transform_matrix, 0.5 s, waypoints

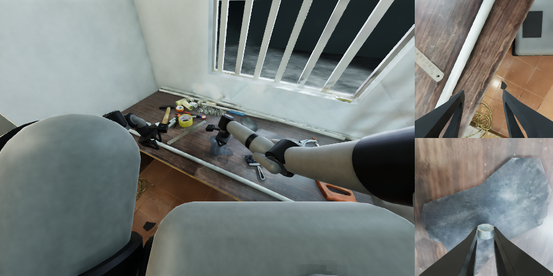R 595 -23 23, 8 14 -99, 90 -44 1, 20. L 508 310 117, 1 -34 -94, -100 2 -1, 50. Base. Camera 63 58 622, 70 0 -72, 0 -100 0
right matrix: 0.436 0.897 0.075 0.595 0.886 -0.443 0.141 -0.023 0.160 0.005 -0.987 0.023; gripper: 0.020
left matrix: -0.019 -1.000 0.007 0.508 -0.940 0.016 -0.341 0.310 0.340 -0.013 -0.940 0.117; gripper: 0.050
base: 0.000 0.000 0.000

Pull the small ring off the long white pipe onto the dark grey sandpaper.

right matrix: 0.440 0.895 0.076 0.595 0.883 -0.446 0.145 -0.021 0.164 0.003 -0.986 0.021; gripper: 0.035
left matrix: -0.021 -1.000 0.007 0.508 -0.941 0.017 -0.338 0.310 0.338 -0.013 -0.941 0.117
